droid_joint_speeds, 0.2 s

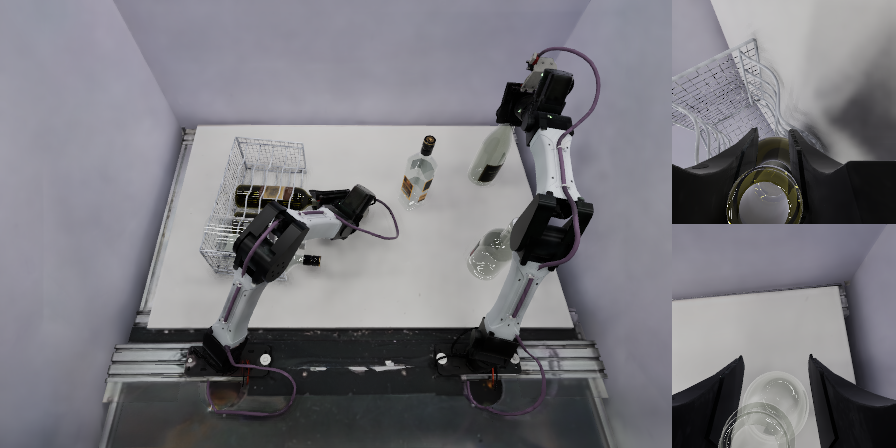R joints -14 122 119 -24 -8 -4, 597 -431 245, 89 -7 -46, -9 -100 -1, 52. L joints -42 128 79 -2 -51 57, 456 101 46, 82 31 -49, -52 2 -86, 27. Camera -158 46 961, 49 -1 -87, -1 -100 0

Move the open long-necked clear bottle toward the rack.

[0.00, 0.00, 0.00, 0.00, 0.00, 0.00, 0.38, -0.08, 0.06, 0.14, -0.20, -0.08, -0.07, 0.40]
